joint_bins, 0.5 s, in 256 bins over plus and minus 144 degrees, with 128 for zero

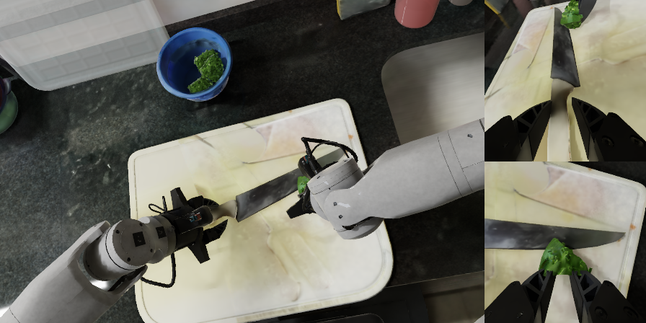R joints 10 -51 -33 -129 143 8 -61, 318 -60 22, 32 11 -94, 33 -94 0, 17. L joints 56 -6 -28 -131 -33 29 -24, 319 146 23, 31 -50 -81, -95 -23 -22, 38. Camera 97 -14 870, 36 10 -93, -16 -97 -17

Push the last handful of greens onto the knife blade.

128 126 129 132 129 130 129 45 127 126 127 131 126 129 123 0
